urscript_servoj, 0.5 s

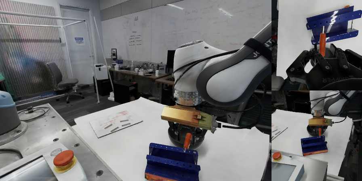R joints 46 13 -31 -130 -2 139 89, 513 117 143, -2 -12 -99, 95 31 -5, 49. Camera 324 530 488, 71 -62 -33, -66 -75 -3
servoj([0.8044, 0.2336, -0.5479, -2.2615, -0.0316, 2.4277, 1.5516])
rq_move(113)

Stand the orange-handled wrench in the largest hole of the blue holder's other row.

servoj([0.7819, 0.2321, -0.5296, -2.2675, -0.0116, 2.4338, 1.5216])
rq_move(115)
